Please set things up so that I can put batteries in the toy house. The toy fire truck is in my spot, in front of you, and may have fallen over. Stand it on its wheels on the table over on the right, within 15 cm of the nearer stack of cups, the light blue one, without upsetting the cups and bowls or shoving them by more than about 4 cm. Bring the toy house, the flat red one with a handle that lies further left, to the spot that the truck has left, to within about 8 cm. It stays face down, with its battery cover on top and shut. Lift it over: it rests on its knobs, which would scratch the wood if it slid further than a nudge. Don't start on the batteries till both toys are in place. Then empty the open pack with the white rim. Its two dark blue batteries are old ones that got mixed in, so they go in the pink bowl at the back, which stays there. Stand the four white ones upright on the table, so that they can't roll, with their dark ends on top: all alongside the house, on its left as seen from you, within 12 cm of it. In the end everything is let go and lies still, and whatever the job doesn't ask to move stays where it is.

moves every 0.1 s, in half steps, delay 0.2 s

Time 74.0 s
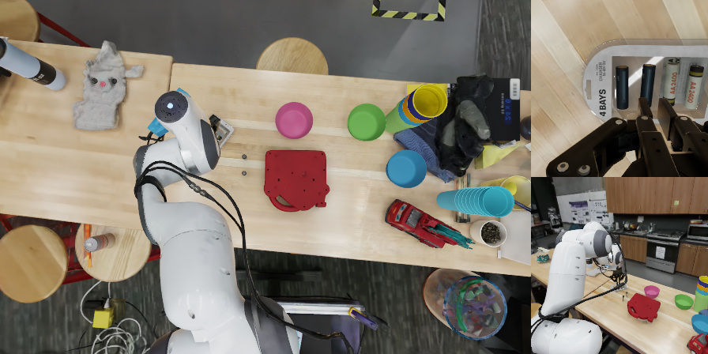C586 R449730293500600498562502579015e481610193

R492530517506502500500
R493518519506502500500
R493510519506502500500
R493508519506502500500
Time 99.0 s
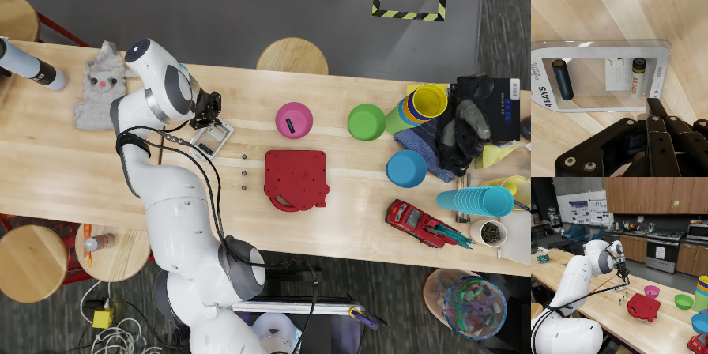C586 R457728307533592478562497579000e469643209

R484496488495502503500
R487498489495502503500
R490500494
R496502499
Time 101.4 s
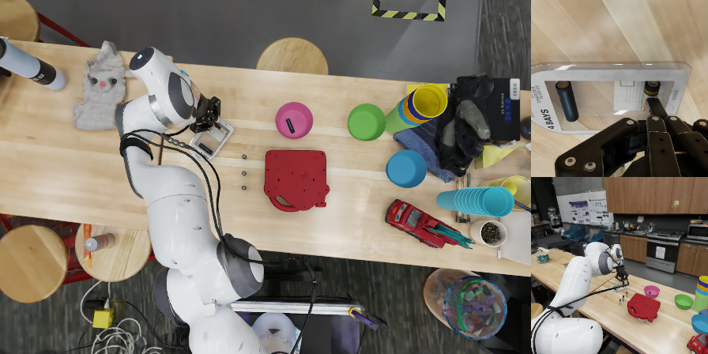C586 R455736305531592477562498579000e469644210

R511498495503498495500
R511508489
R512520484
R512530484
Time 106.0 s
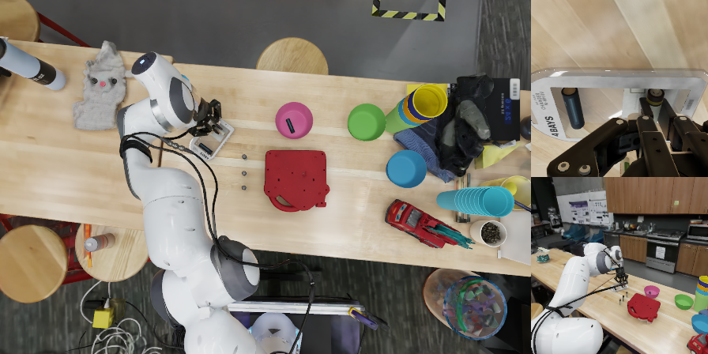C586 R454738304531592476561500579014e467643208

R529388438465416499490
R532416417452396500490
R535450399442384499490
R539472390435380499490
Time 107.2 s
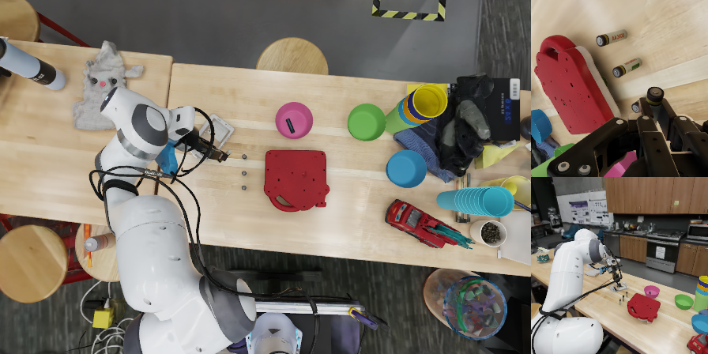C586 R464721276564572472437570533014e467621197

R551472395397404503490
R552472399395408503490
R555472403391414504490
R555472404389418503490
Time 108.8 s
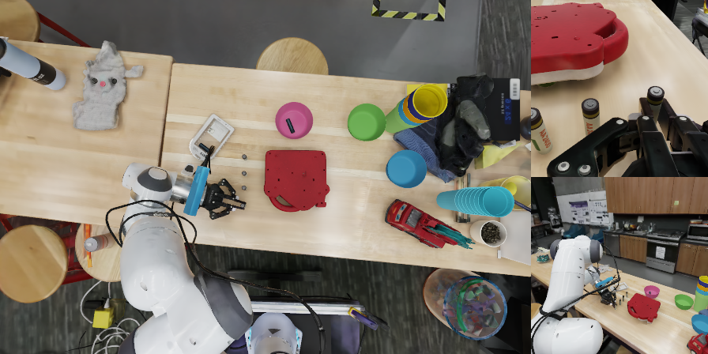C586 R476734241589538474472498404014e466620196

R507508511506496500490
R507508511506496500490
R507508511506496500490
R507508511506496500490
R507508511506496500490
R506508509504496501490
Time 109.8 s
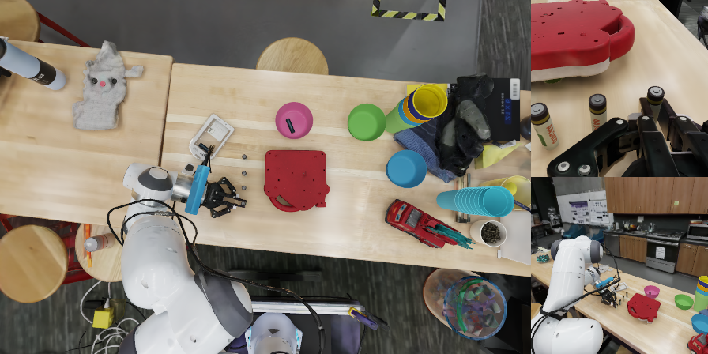C586 R477735243589538476474499403014e466621196

R503508497
R503508497
R502504499
R500500500500500500490
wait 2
R500500500500500500520
R500500500500500500520
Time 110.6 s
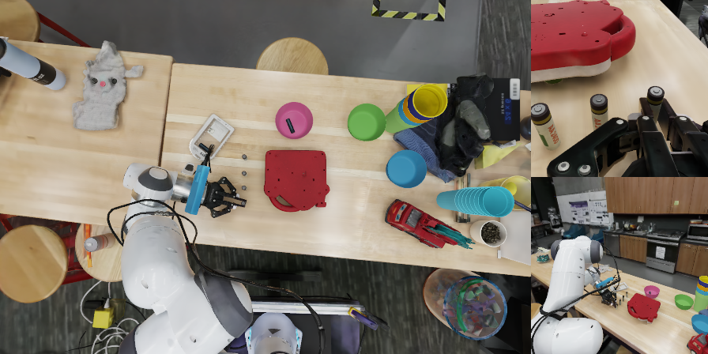C586 R477735243589538476474500403014e466621196

R500500500500500500520
R503494497499502498511
R504490499
R502488499
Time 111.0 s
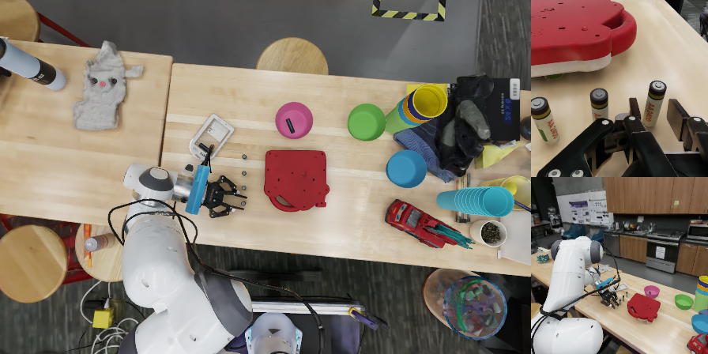C586 R477736243589539476474499403034e466621196

R502488499
R499488498
R499488498
R499490496
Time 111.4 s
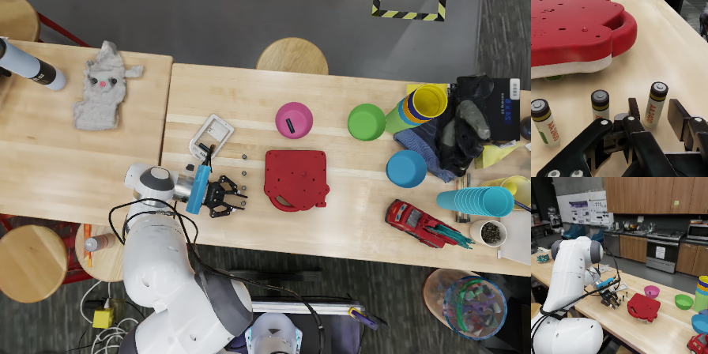C586 R477736244589539476474500403034e466621196

R499490496
R499492496
R487490499
R476488502
R445476511
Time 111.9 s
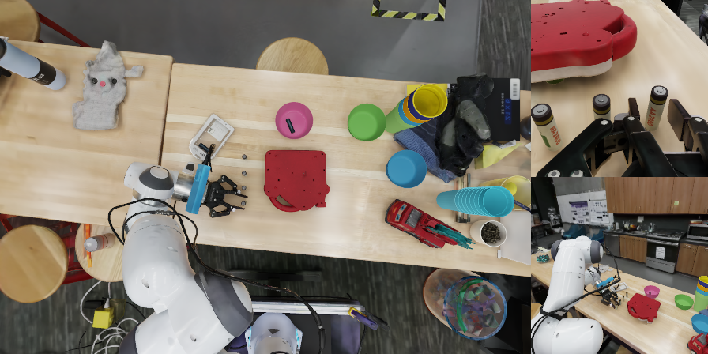C586 R477735244589538476474500404034e465621196

R415468516
R395462542507502519466
R385466566515504533466
R405474587526508551470
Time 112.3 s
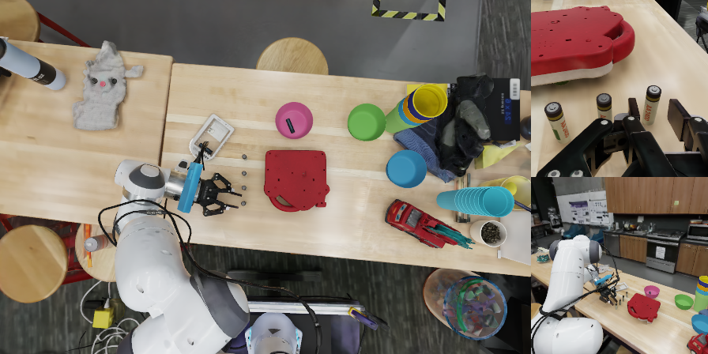C586 R469730246589540477473503404030e464621195

R427480600534512565480
R445488604537516575490
R455488603538520579500
R458488598536522581500
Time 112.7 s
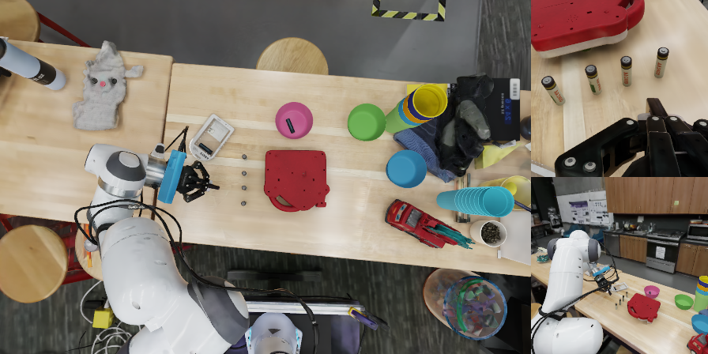C586 R455725260573565481467510406000e468617193

R456490592536522581500
R454492585533522578500
R455490580531522577500
R458500569524518568500
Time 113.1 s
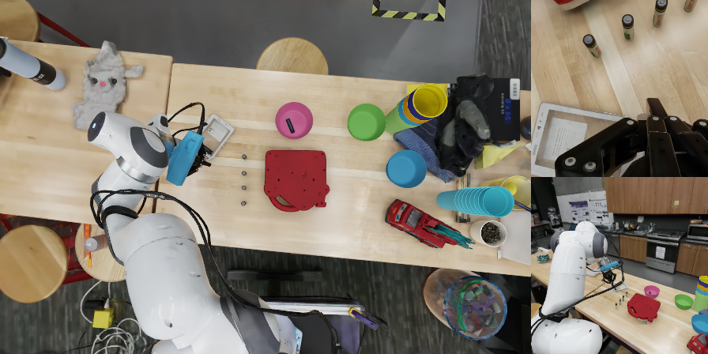C586 R449722277539591489450511414000e478610192

R463510562521516563500
R472530541514510544500
R479548522510504530500
R483550507507498517500
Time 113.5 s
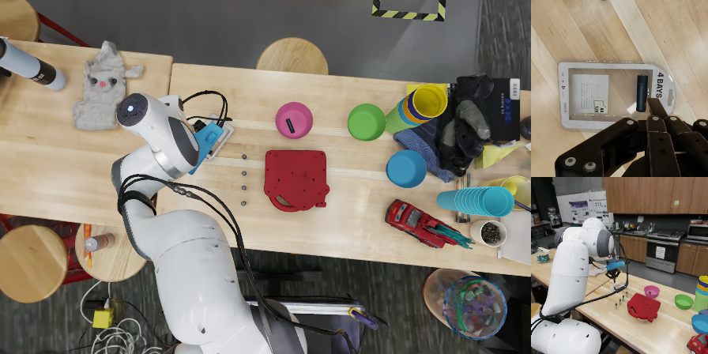C586 R444721288511599497439504421000e485607191

R482548501503496512500
R485536500502496508500
R488524501502496506500
R490518503502496506500
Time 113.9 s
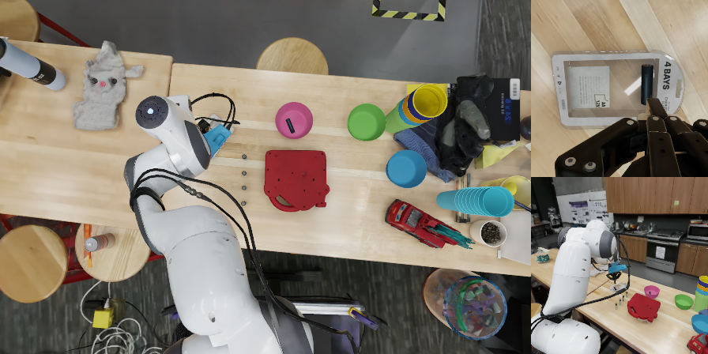C586 R443726289503600499436501423000e487608193

R492514502502496506500
R492514502502496506500
R492514502502496506500
R494514502502496506500
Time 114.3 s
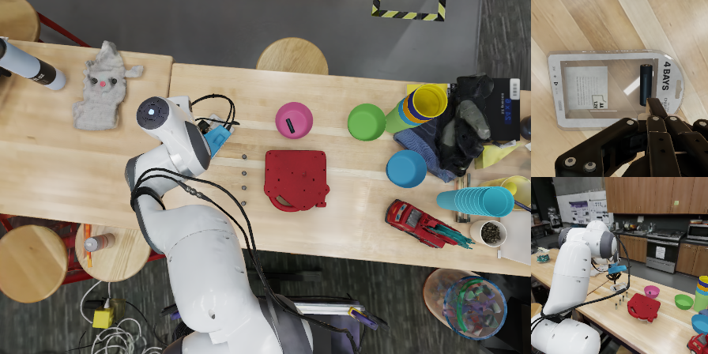C586 R443727289503600499437501423000e487608193

R496512501
R498506501
hold
hold
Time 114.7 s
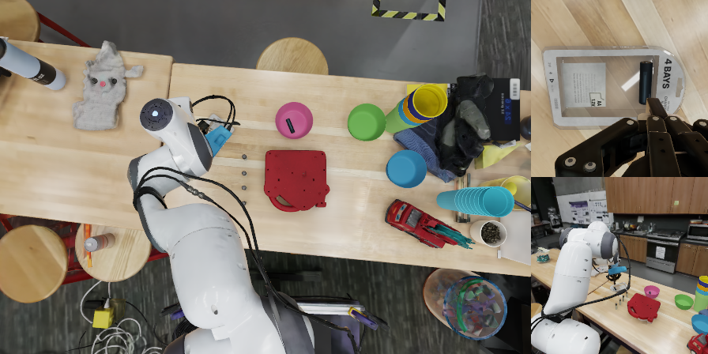C586 R442729289500600500438500422000e488609194

hold
hold
hold
hold
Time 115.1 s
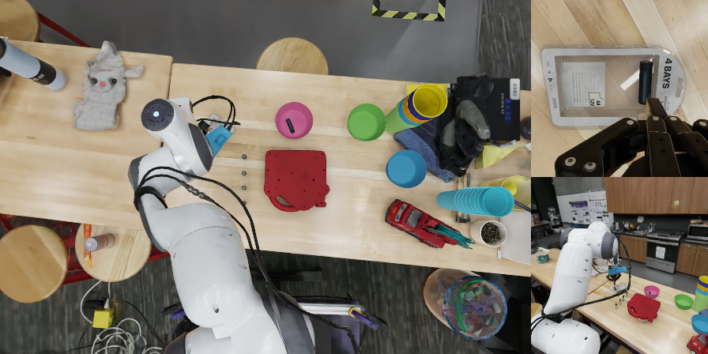C586 R442729289500600500438500422000e488609194

R506504498497498503500
R507512496491498506500
R512526493484496510500
R516540490477494514500
R512542491480494511500
R507538496485496506500
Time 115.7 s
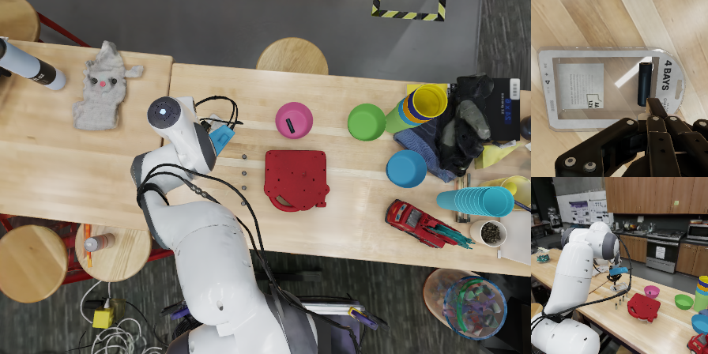C586 R443730289496600497439495421000e489609195

R498524501490496503500
R492512500492498500500
R490502503494498500500
R494500502
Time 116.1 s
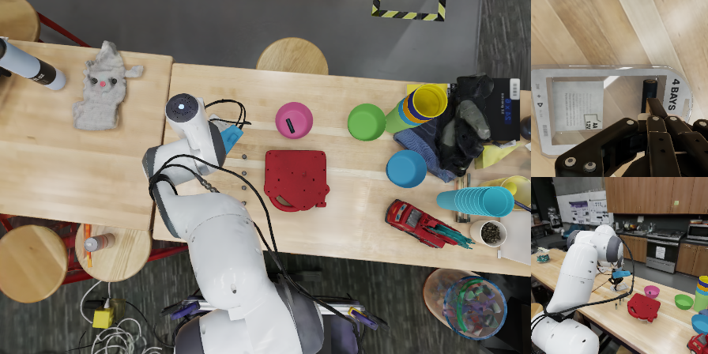C586 R445735288492599491441488420000e491612198

hold
hold
R501504502
R499508502
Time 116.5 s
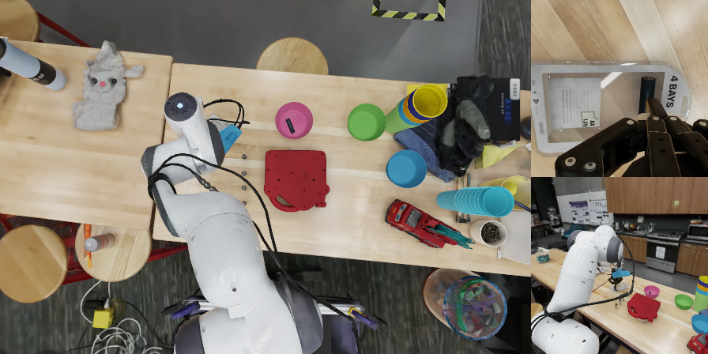C586 R444735288492599490441487420000e491613198

R499512502
R498514501
R500514500
R500514500
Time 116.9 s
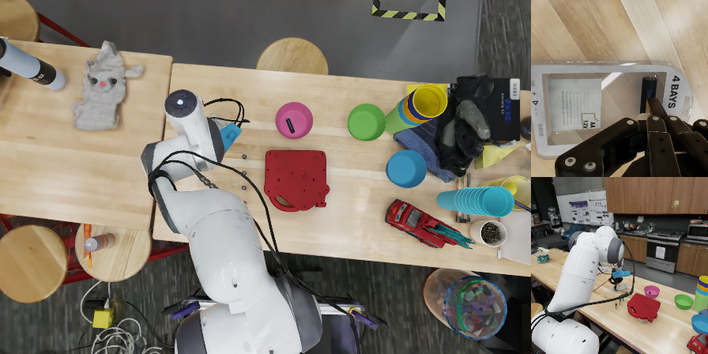C586 R444736288492599489441486420000e491614199

R500512500
R500514500
R500514500
R500514500
R502516501503500497514
R505518505503500497506
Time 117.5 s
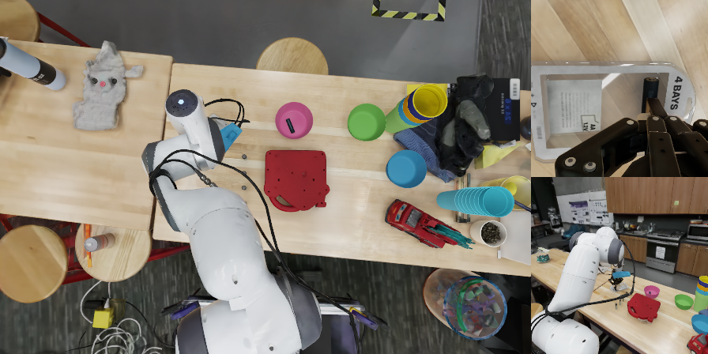C586 R444737288492599488441486420000e491615200

R508520506509500494509
R511522510512500491500
R511522511519500487511
R514518513526502481507
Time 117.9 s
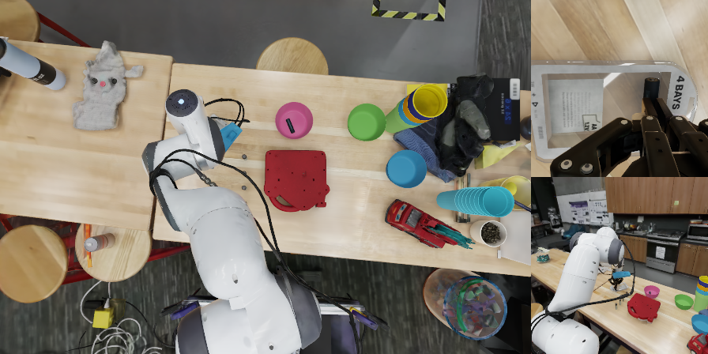C586 R444738289492599489442486420013e491615200

R512518507523502484505
R510512499515502488500
R510504497511502493500
R512504497509504494500
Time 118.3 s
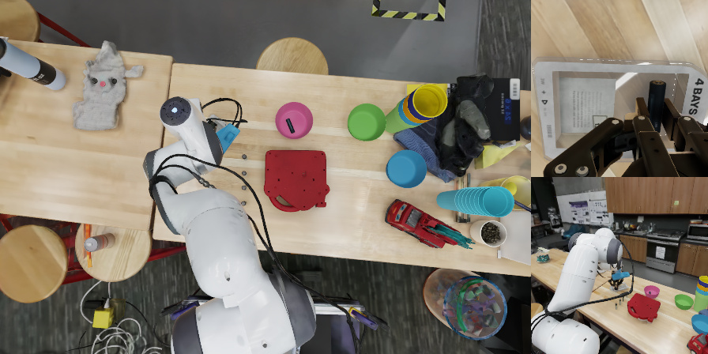C586 R444740291498600496442495419020e489615200

R514502496509504495500
R514502496509504495500
R514502496509504495500
R513502494507504494500
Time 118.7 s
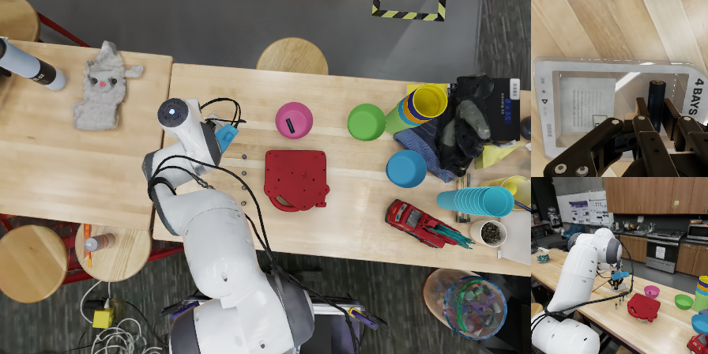C586 R444740291498600496442496419020e488615200

R512502493505502495500
R510502491
R510502491
R510502491
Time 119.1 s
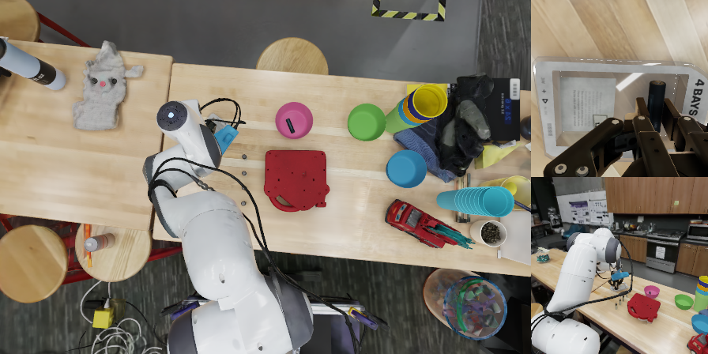C586 R444741291499600499441499419020e488615199

R506502492
R503502495
hold
hold
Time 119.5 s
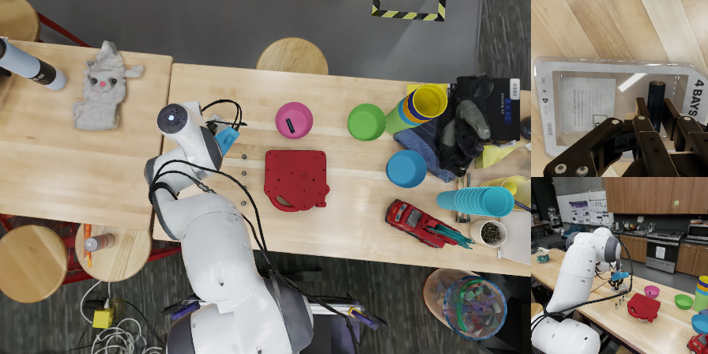C586 R446741291500600500441500419020e488614199

hold
R499502498500500500480
R499502498500500500480
R499502498500500500484
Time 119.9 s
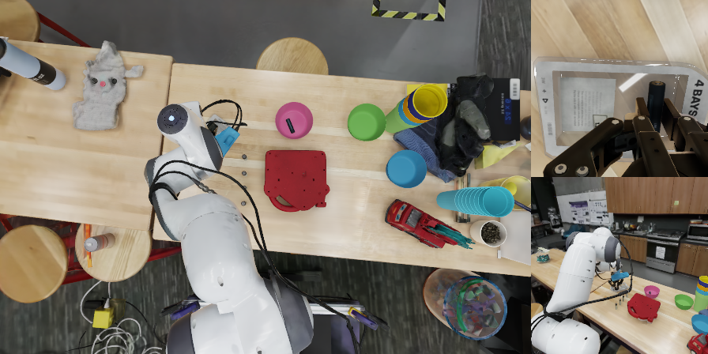C586 R446741290500600500441500419018e488614199

R498502501500500500486
R498502501500500500486
R498502501500500500486
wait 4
R498490501
R498478501
R498450501
R498424501
R514384505500504500490
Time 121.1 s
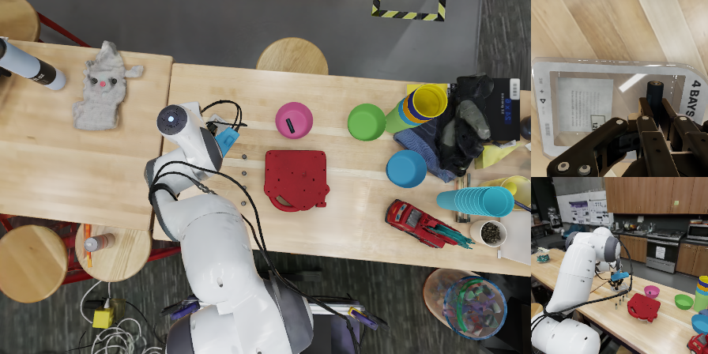C586 R446740290501600500441500419014e488613198

R529354507498506501490
R573370516497516503490
R612398526497524505490
R644438534497530505490
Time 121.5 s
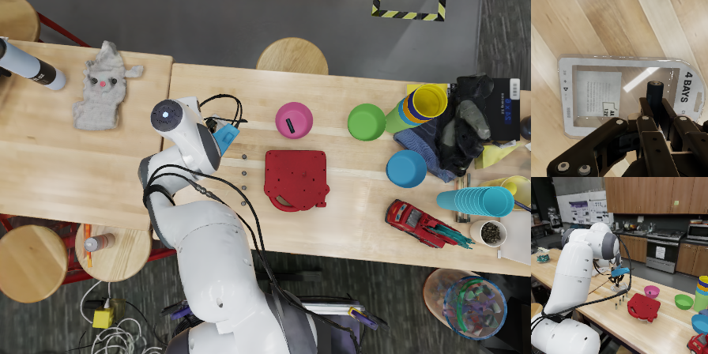C586 R449729291502600502439503421014e489609194

R657470537495532505490
R657484537495530505490
R649484539496530507490
R644482542496530507490
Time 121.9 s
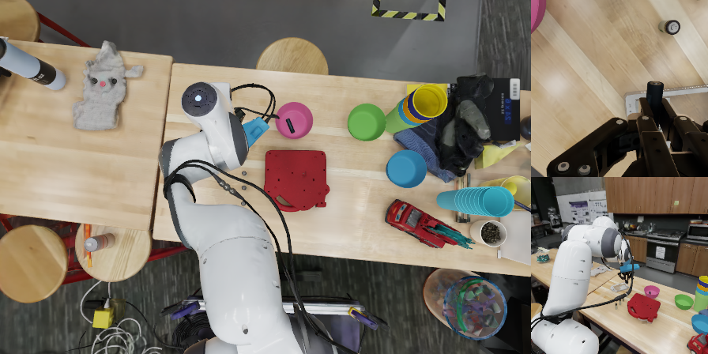C586 R475720297504600502426504433014e496605191

R640480550496530509490
R639480556496528509490
R640482560498528509490
R624510560498524509490
